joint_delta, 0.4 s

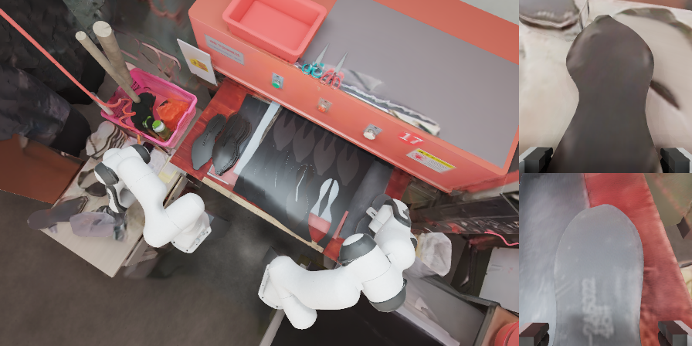R joints -36 30 6 -126 63 160 -35, 485 -543 251, 39 17 -90, -12 -96 -24, 78. L joints 70 78 22 -107 -12 204 9, -91 835 23, -32 43 -84, 86 50 -7, 78. Camera 125 -51 1540, 20 11 -97, 50 -87 0

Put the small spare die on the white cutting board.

R499521520507520532482500
